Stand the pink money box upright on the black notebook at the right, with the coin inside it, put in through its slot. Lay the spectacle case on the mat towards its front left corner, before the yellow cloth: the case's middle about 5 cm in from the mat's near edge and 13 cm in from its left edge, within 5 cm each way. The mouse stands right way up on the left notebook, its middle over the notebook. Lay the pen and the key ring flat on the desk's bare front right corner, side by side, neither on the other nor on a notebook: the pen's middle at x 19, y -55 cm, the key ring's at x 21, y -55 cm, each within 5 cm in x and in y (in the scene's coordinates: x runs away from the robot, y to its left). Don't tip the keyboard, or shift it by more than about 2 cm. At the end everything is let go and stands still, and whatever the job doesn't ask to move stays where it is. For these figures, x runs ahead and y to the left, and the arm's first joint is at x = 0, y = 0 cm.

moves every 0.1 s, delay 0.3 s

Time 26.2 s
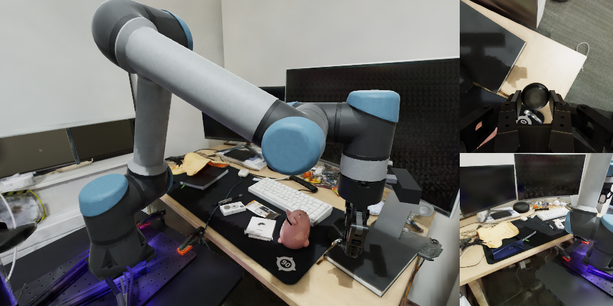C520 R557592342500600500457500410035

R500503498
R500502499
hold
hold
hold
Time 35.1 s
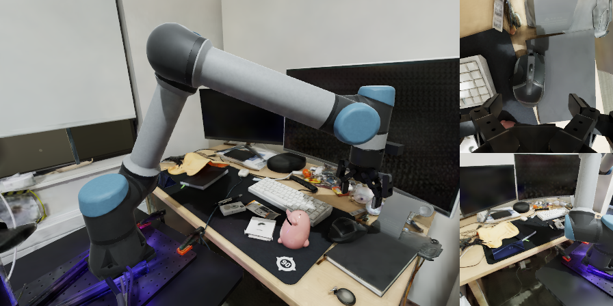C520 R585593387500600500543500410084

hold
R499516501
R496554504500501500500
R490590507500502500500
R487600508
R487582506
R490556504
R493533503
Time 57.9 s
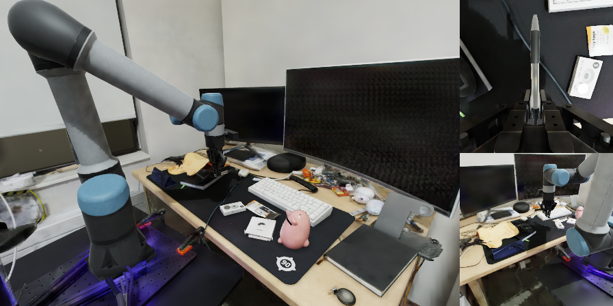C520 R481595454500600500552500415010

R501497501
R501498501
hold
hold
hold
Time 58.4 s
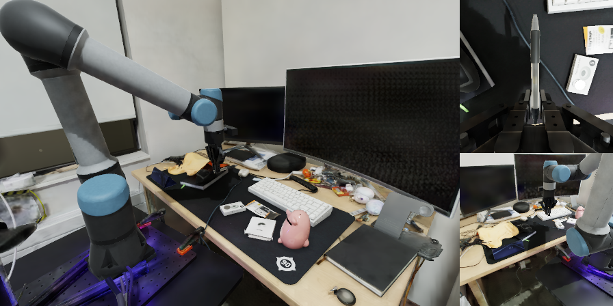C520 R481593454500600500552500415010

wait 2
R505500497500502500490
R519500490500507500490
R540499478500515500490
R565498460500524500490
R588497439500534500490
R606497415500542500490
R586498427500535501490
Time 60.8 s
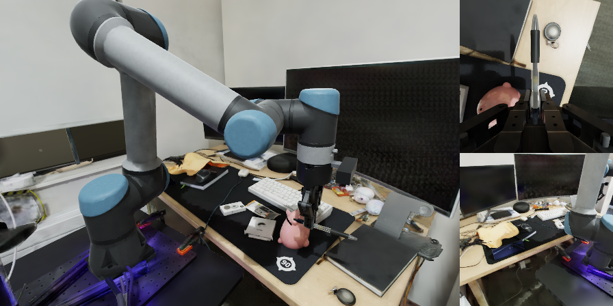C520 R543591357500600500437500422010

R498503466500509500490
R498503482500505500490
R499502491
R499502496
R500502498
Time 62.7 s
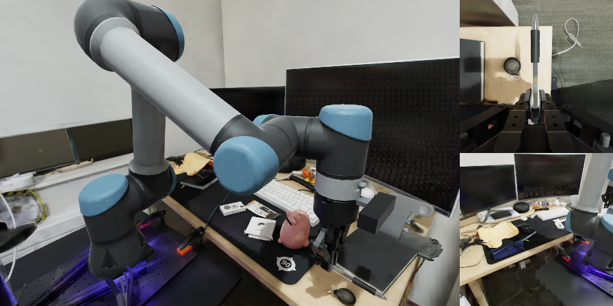C520 R544601337501600500424500435010

R495539502
R496521502
R497511501
R497506501
R498503501
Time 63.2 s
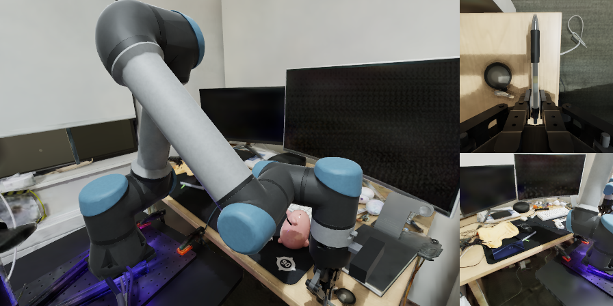C520 R543622337501600500424500435010

R498502501
hold
hold
hold
hold
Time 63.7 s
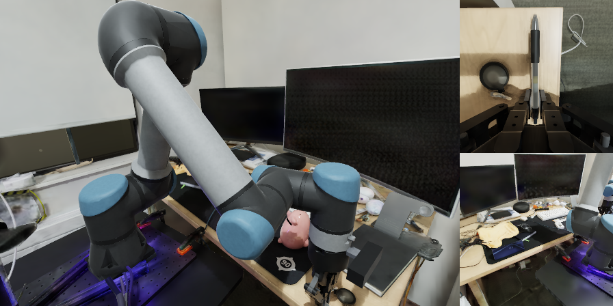C520 R543623337500600500424500435010

R500499500500500500522
R500499500500500500522
R500499500500500500522
R500499500500500500522
R501499500500500500515
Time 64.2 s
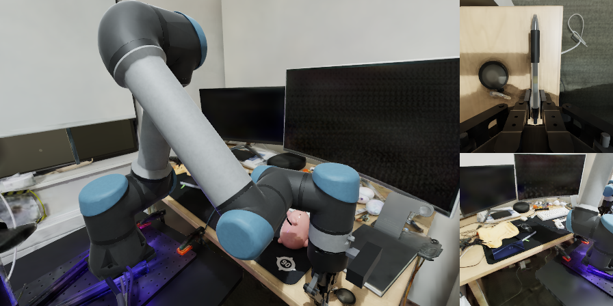C520 R542623337500600500424500435010

hold
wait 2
R502482499
R504445498
R502408499
R500398500
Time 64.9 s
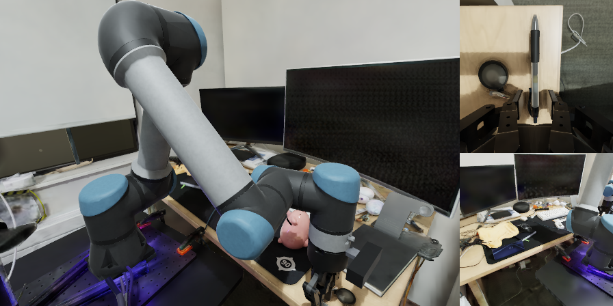C520 R542622337500600500424500435032

R498416501
R497443502
R498468501
R499484501
R500492500
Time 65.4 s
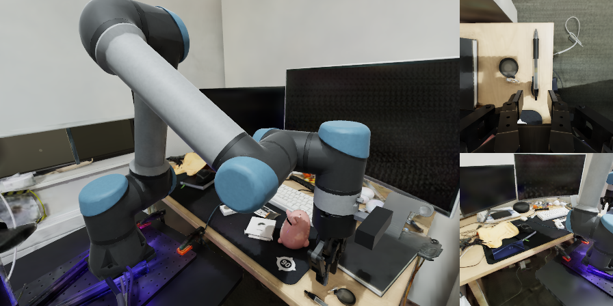C520 R543598337500600500424500435032

R500497500
hold
hold
R500503500
R500503500
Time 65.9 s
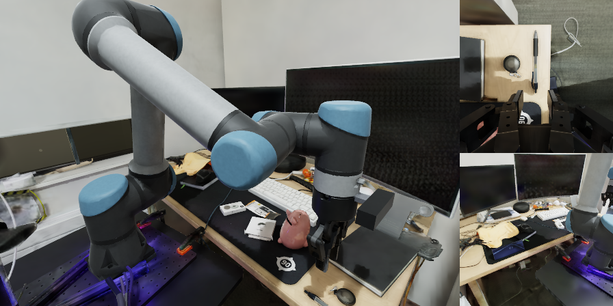C520 R542595337500600500424500435032

R500503500
R500503500
R499503500
R499502501
hold
hold
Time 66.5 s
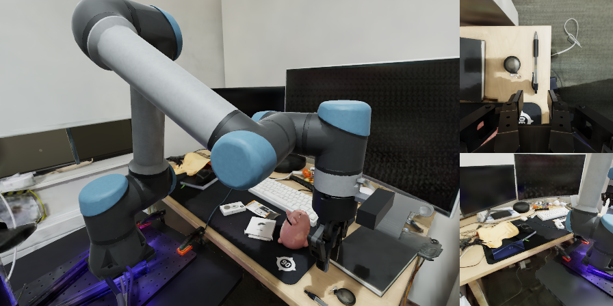C520 R543595337501600500424500435032

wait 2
R500499506
R498498523500501500500
R494496548500503500500
R488493577500504500500
R478490605500506500500
R466489628500508500500
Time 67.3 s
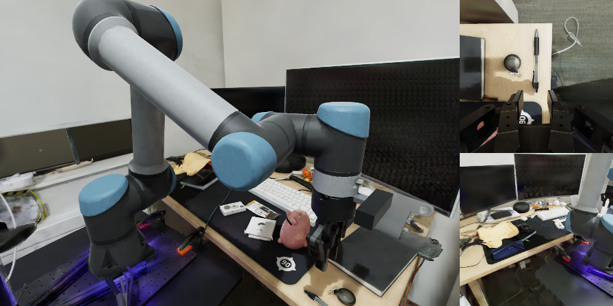C520 R542596340500600500424500435032

R469491604500506500500
R457491613500507500500
R444493617500508499500
R453494593500506499500
R440496600500507499500
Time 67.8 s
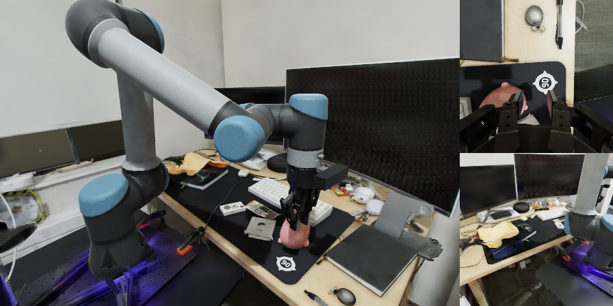C520 R535594372499600500420500440032

R429498599500508499500
R417500601500509499500
R432500578500507499500
R429501570500507500500
R433502559500506500500
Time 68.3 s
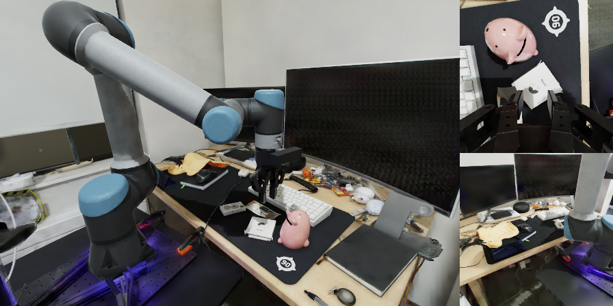C520 R518593403500600500416500446032

R437503550500505500500
R449502539500504499500
R465501525
R479500515
R489499508
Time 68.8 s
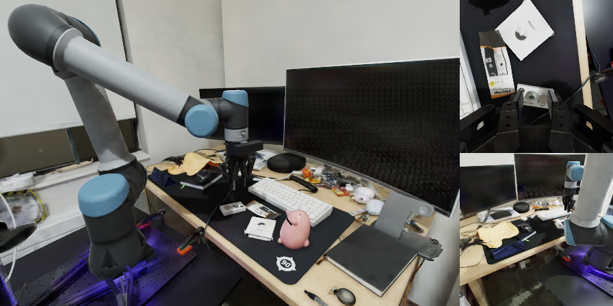C520 R497594424499600500412499452032

R495499504
R498498502
hold
hold
hold
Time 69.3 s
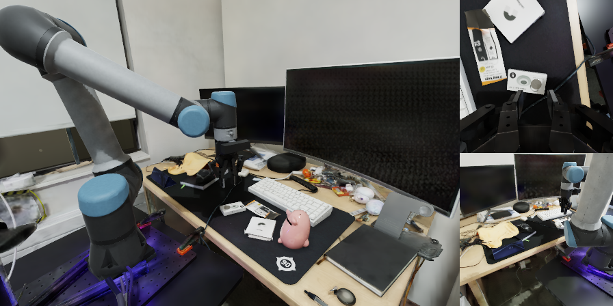C520 R492594427500600500412500453032

hold
hold
hold
hold
R502508500
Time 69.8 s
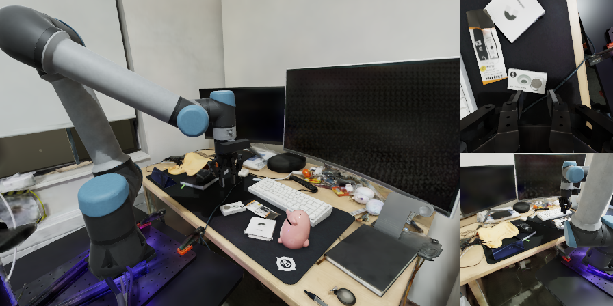C520 R492594427501600500412501453032

R504527500
R504551500
R501571500
R497579499
R495570499
R494550498
R495531499
R497517499
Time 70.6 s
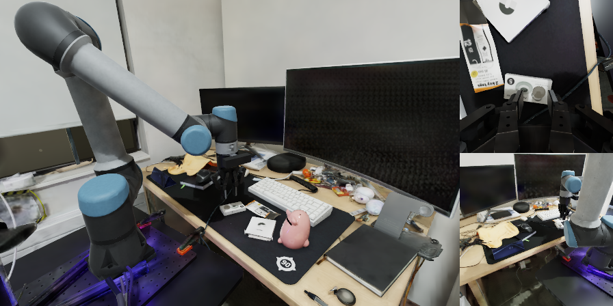C520 R493612427501600500412501453032

R498509499
R499505499
R499503499
R499502499
hold
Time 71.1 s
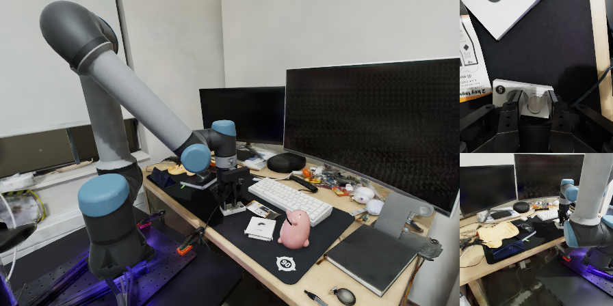C520 R492618427501600500412501453032

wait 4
R500501501
hold
R500503501
R500503501
R500503501
hold
hold
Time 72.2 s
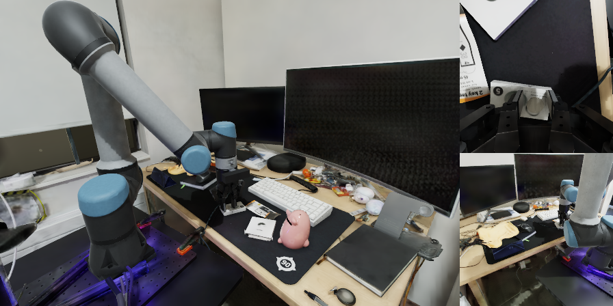C520 R492619426500600500412500453032

hold
hold
hold
R500500500500500500467
R500500500500500501467
R500500500500500501467
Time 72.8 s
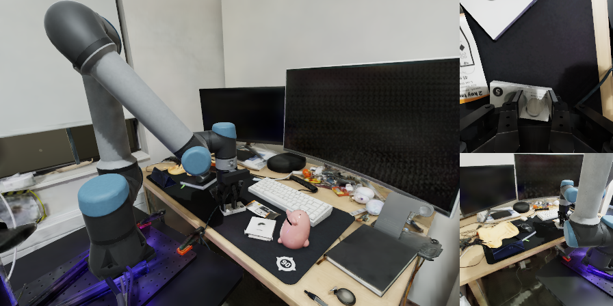C520 R492619427500600500412500453032

hold
R498498501500500501478
R500500500500500500479
R500500500500500500479
R501500500500500500479
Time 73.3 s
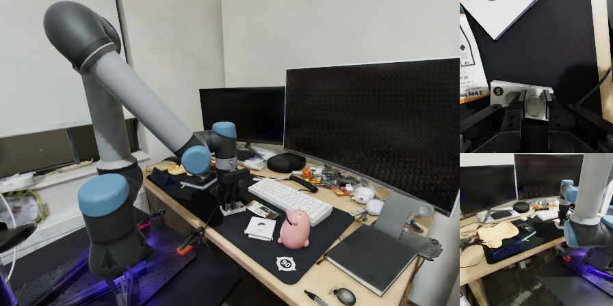C520 R492619427500600500412500453021

hold
R501488500
R501466500
R500454500
R501458500
R500469500
R501481500
R501489500
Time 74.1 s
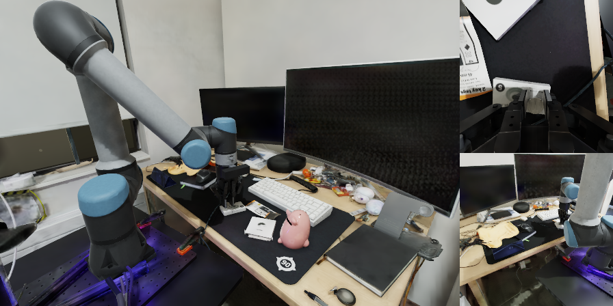C520 R492612426499600500412499453021

R501494500
R502496500
R502497500
R502498500
hold
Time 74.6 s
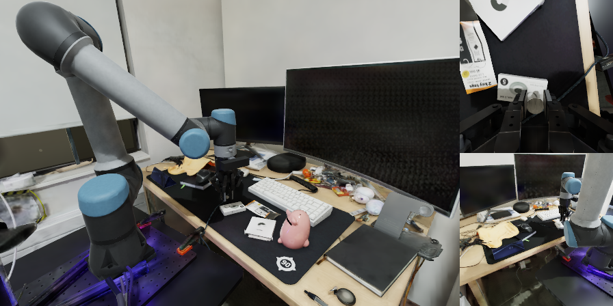C520 R492608426499600500412499453021

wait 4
R503500499500502500490
R512497496500509500490
R525492490500519500490
R541487482500530500490
R555482474500541500490
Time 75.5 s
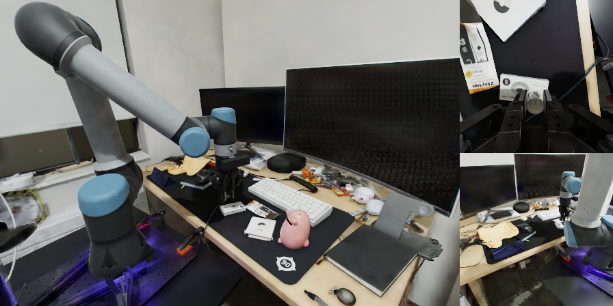C520 R493607426500600500411500454021

R566479465500550500490
R572476458500555501490
R574476452500558501490
R571476449500557501490
R564478450500553501490
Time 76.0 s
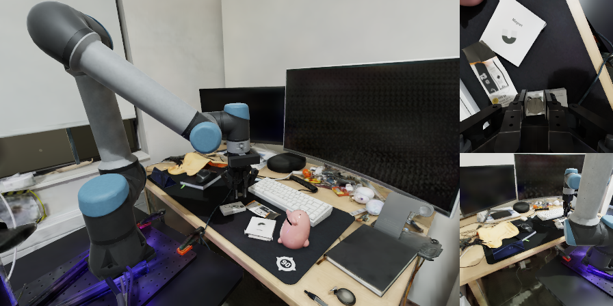C520 R510601418501600500400501496021

R554482455500546500490
R540487465500535500490
R526492476500523500490
R514496486500513500490
R507499493500507501490
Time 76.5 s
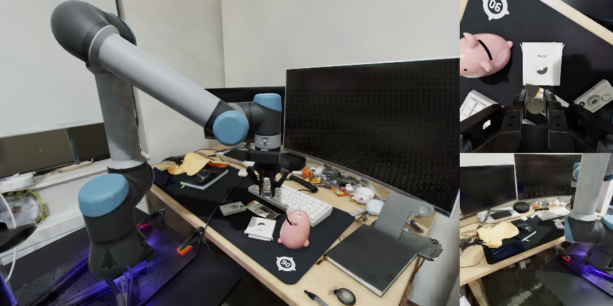C520 R527595405500600500410500543021

R503500497500503501490
R501501498
hold
hold
hold
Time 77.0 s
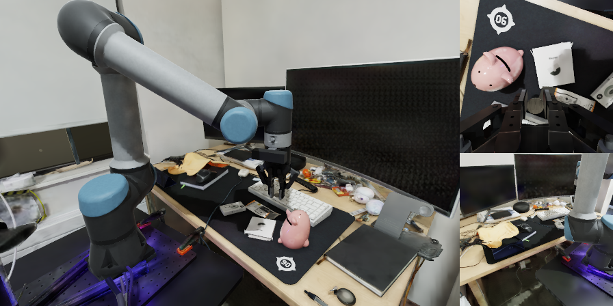C520 R530594401500600500415500553021

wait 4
R500501500500502500490
R500502496500507502490
R500505492499514504490
R499508486498523506490
R499510480497531509490
R498512476495537511490
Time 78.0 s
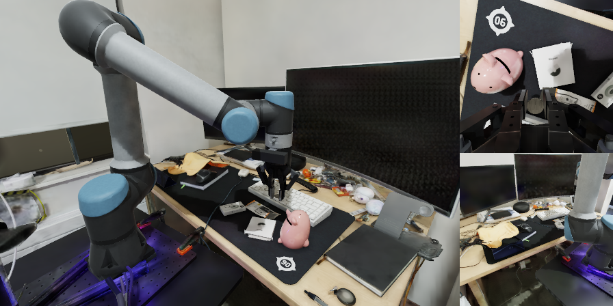C520 R530595400498600500418499557021

R498513473494542512490
R497513471492545513490
R496513471491545513490
R496512472491544512490
R496511474491539511490
